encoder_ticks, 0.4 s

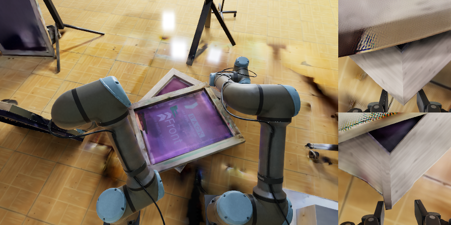R joints -91 -143 -74 -53 89 -101, 744 -386 90, -1 0 -100, 99 17 -1, 42. L joints -62 -124 -118 -27 91 108, 521 361 85, -1 0 -100, -99 -16 1, 42. Camera -110 -8 1224, 53 3 -85, 2 -100 -2
1010,415,1201,1447,3058,896,42,1342,634,702,1745,3086,3281,42

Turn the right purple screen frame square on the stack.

1004,413,1220,1431,3059,890,42,1355,651,693,1736,3084,3290,42
